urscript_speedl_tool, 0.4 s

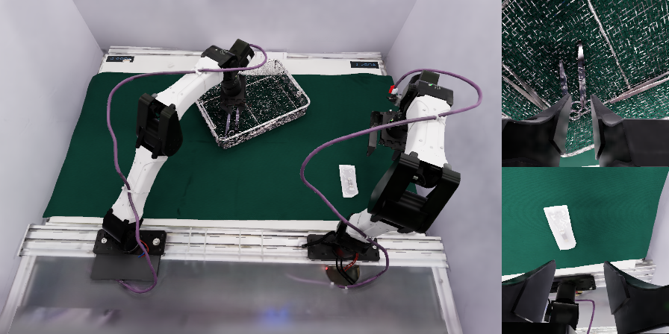R 368 723 412, 3 98 18, 98 1 -19, 64. L -52 801 625, 8 96 28, 100 -6 -7, 27. Camera 869, 0 89 45, 100 0 0

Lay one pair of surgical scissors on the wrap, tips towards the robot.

speedl(in_tool([0.000, 0.000, 0.000, 0.00, 0.00, 0.00]), a=5) # right
rq_move(65) # right
speedl(in_tool([-0.010, -0.002, 0.031, 0.02, -0.04, 0.00]), a=5) # left
rq_move(177) # left
